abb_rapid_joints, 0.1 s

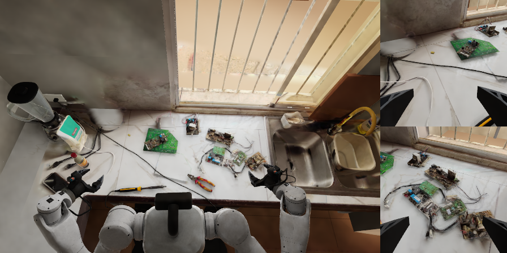R joints 11 54 -7 -127 56 32 48, 267 -411 209, 74 32 -58, 40 -92 -1, 89. L joints 130 -64 -166 -128 -16 48 -82, 257 406 215, 75 -33 -57, -40 -92 0, 90. Camera -82 -39 1280, 50 -3 -87, -2 -100 2
T_ROB_R: MoveAbsJ [11.3,53.9,-6.8,-127.4,55.7,32.1,47.6], vmax, fine, tool0;
T_ROB_R: g_MoveTo 89.3;
T_ROB_L: MoveAbsJ [129.9,-63.8,-166.1,-128.5,-16.4,48.3,-82.3], vmax, fine, tool0;
T_ROB_L: g_MoveTo 89.8;

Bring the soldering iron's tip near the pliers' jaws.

T_ROB_R: MoveAbsJ [10.4,47.4,-7.2,-126.2,56.8,32.9,45.1], vmax, fine, tool0;
